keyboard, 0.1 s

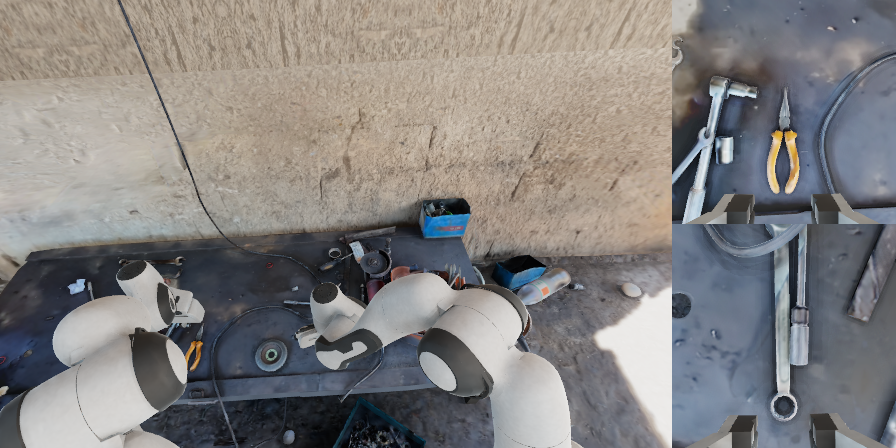R -55 1058 475, 0 100 1, 94 -1 34, 27. L -521 947 478, 0 100 0, 100 0 0, 29. Camera 1133, -3 73 68, 100 3 0

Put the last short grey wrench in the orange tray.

R> f3 x1 L> x1
